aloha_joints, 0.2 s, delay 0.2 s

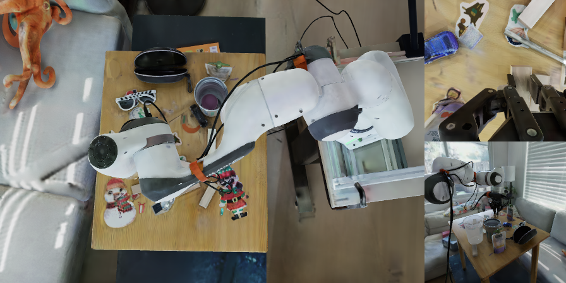R joints 8 34 2 -68 -2 93 -4, 676 107 58, -15 -3 -99, -24 97 1, 24. Camera 528 294 1235, -3 -20 -98, -99 14 0
[0.135, 0.587, 0.037, -1.181, -0.027, 1.624, -0.064, 0.27]

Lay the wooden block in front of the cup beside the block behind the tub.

[0.134, 0.662, 0.028, -1.118, -0.021, 1.641, -0.001, 0.00]
